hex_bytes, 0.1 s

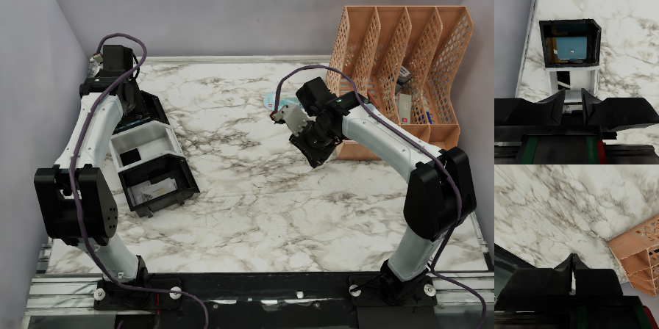R 166 842 477, -22 96 17, 59 0 81, 3. L -297 784 571, -23 83 51, 91 0 42, 36. Camera 955, 0 87 49, 100 0 0

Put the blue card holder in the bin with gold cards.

800800800800800800F6F75D7FE79A7FE7DC803951
